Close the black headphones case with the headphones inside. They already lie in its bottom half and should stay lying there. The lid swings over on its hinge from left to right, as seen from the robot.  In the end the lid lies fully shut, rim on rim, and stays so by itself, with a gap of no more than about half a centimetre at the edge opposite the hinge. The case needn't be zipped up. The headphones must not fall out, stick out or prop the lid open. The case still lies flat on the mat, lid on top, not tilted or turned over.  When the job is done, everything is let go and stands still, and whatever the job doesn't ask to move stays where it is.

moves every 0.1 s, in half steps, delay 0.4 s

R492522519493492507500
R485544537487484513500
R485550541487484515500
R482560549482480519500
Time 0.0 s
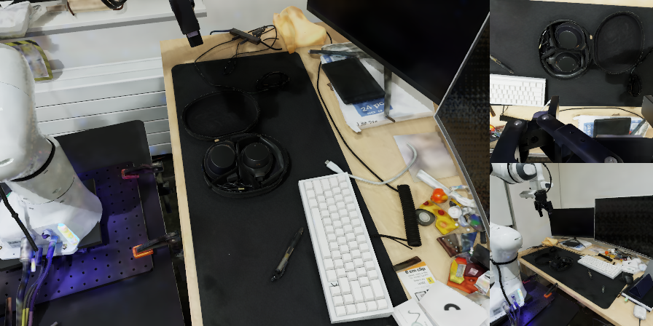C553 R481599395519598511476494597088e357544342

R482564553482478523500
R484560551482478521500
R483562555482476523500
R487562557480474524500
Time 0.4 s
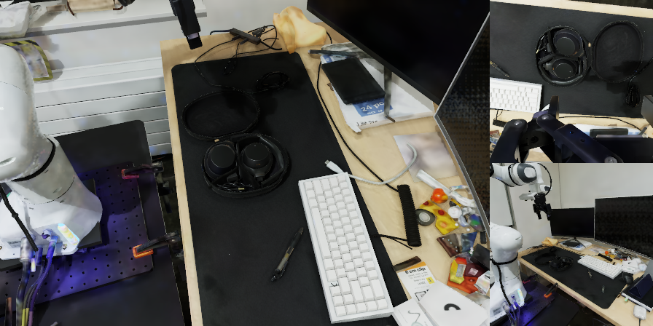C553 R479604399514599507471497596088e360541343

R489554553482476523500
R491558555482474523500
R491560555480474524500
R494556550482476523500
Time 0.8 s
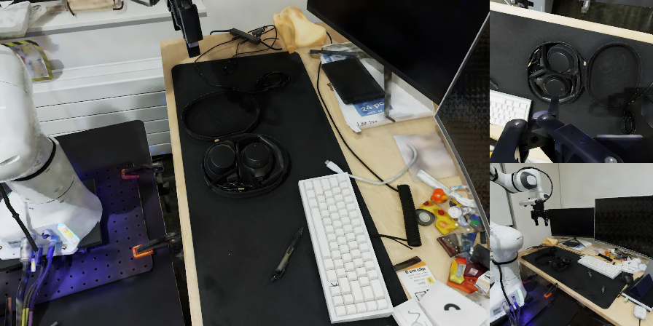C553 R475615405504600499462503592088e369536346

R494560550480474522500
R496564550478474522500
R496558544478474520500
R496564546478474522500
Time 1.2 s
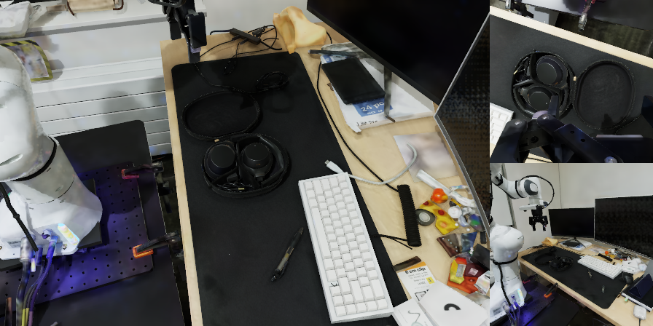C553 R472625413494599491451505587088e380530351

R496568548478474522500
R498562542480476520500
R498566542478476522500
R498568544476474524500
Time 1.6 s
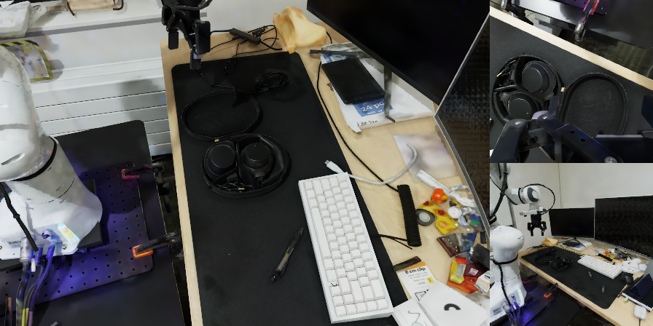C553 R469635419486597481441507580088e394527359

R499562540478476522500
R498568542478476522500
R499572540476476522500
R501566536478478520500
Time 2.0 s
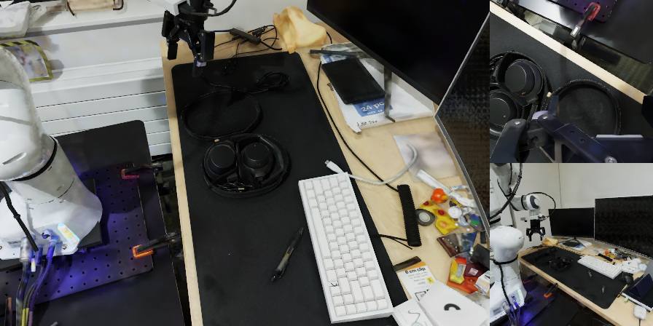C553 R467646425479593470431508572088e409527367

R501570538476478522500
R503570536476478520500
R503566534478480518500
R506548529483486513500
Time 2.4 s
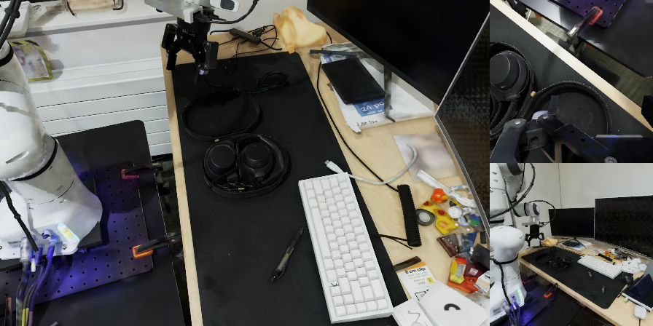C553 R465657430474587459422506562088e424531377

R508538523485488511500
R511528517485488509500
R511524515485488507500
R511520515488490505500
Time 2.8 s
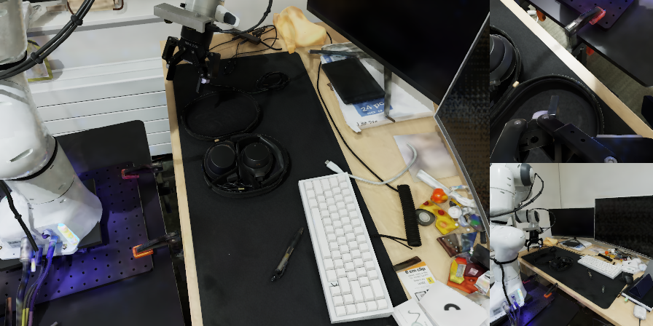C553 R463668434470580448415503553088e438538387

R511518513490490505500
R513514509490492503500
R513510507490492503500
R514510505492492503500
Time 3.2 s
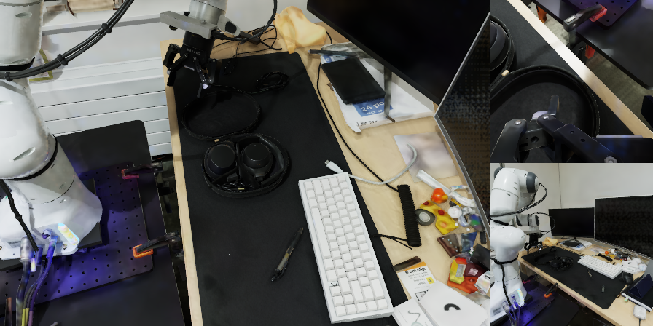C553 R462675436468576443413501549088e444545392

R514510505492492503500
R514506505492492503500
R514500503494494501500
R516496501494494499500
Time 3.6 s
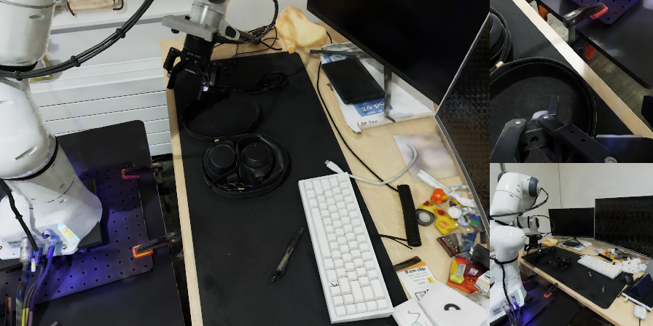C553 R462678438468573440411499547088e448549396

R516492499496494500500
R516490497496494500500
R516490497496496498500
R512492499
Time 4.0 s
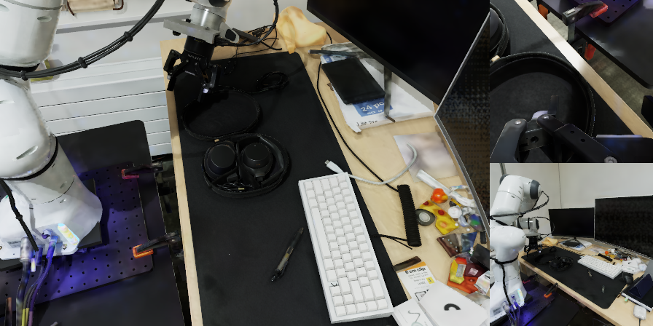C553 R461680439467572438411499545088e449551398

R508494499
R504498498
hold
hold
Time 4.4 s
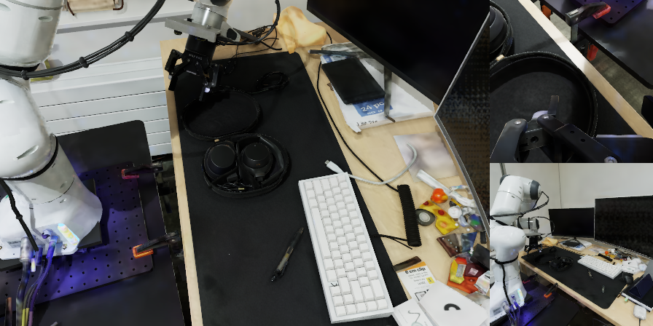C553 R463680438468571437410499544088e449552398

hold
hold
hold
R495520494500498502460
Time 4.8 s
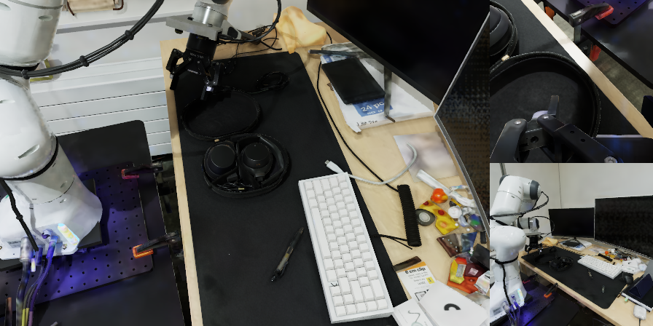C553 R464679438469571436410500544088e449552399

R491540489500498500460
R491552487500498500460
R491558489502498500460
R493546493502500498460
R494530498504502498460
R496516502504502496460
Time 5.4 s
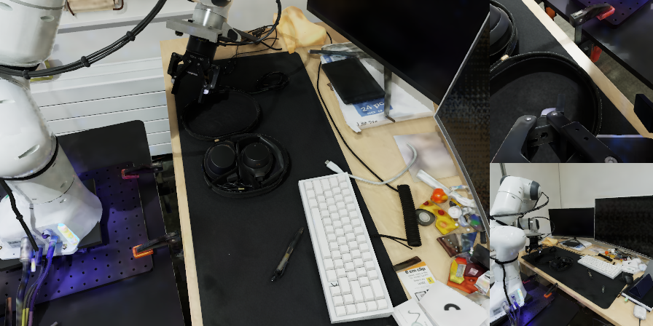C553 R463681437469570435410500543071e450553399

R498508504504502496461
R500504504504502494470
R500504504504502494480
R498490502514502499489
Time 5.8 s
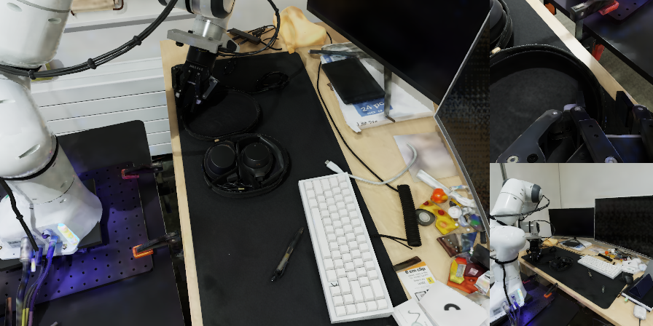C553 R462687436469569434409499542035e452556401

R498476500524502504492
R498458498537502509492
R495440494549502516493
R495428488556502521493
